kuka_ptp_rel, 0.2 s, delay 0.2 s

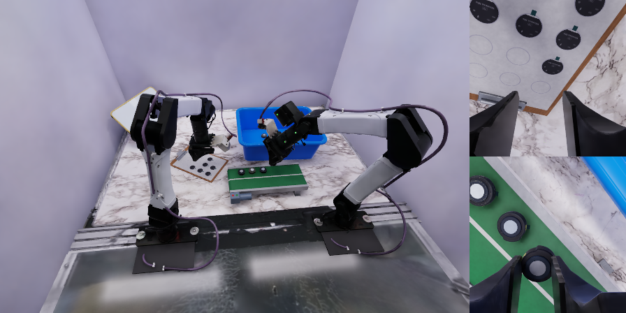R joints 38 77 52 -31 -8 -8, 233 -91 105, 34 46 -82, 76 -65 -5, 27. L joints -22 103 77 -62 4 79, 314 210 74, 1 -7 -100, -98 18 -2, 40. Camera -386 112 710, 73 -6 -68, -8 -100 0

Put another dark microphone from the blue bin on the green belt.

R: PTP_REL {A1 0.01, A2 0.36, A3 -1.60, A4 2.00, A5 -0.05, A6 0.02}
R: GRIP(14.9)
L: PTP_REL {A1 -0.04, A2 0.42, A3 -1.06, A4 1.46, A5 -0.02, A6 -0.29}
L: GRIP(40.1)
